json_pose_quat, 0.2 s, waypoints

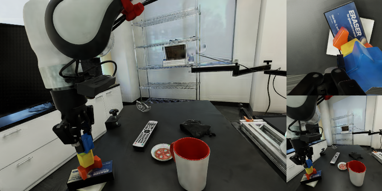R 643 103 137, -3 1 -100, -3 100 1, 42. Camera 400 398 357, 19 -94 -29, -98 -16 -12
{"arm": {"position": [0.643, 0.103, 0.137], "rotation": [0.014, 0.016, -1.000, -0.004], "gripper": 0.042}}

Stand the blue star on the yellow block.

{"arm": {"position": [0.649, 0.100, 0.128], "rotation": [0.001, 0.017, -1.000, 0.000], "gripper": 0.002}}
